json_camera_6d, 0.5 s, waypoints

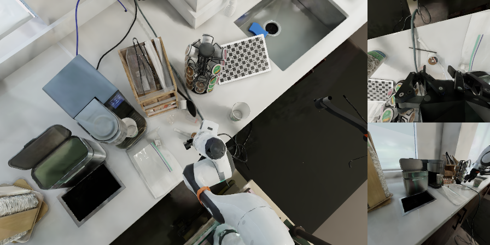R 56 71 1090, -13 -5 99, -89 44 -10, 72. Camera 1188, 1 -19 -98
{"arm": {"position": [0.056, 0.071, 1.090], "rotation": [0.434, 0.895, 0.102, -0.891, 0.443, -0.099], "gripper": 0.072}}

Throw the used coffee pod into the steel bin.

{"arm": {"position": [0.063, 0.072, 1.089], "rotation": [0.427, 0.900, 0.087, -0.897, 0.434, -0.085], "gripper": 0.072}}
